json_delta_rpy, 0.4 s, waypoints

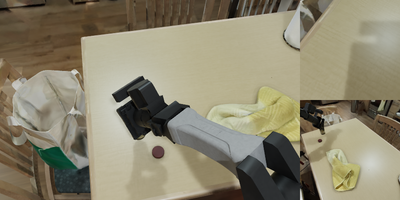R 428 257 93, 57 34 -75, 51 -86 0, 44. Camera 44 284 797, 56 -9 -83, -16 -99 0

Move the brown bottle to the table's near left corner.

{"arm": {"position": {"x": -86.3, "y": 49.5, "z": 14.2}, "rotation": {"roll": 0.7, "pitch": -1.6, "yaw": 11.0}, "grip": 0.46}}
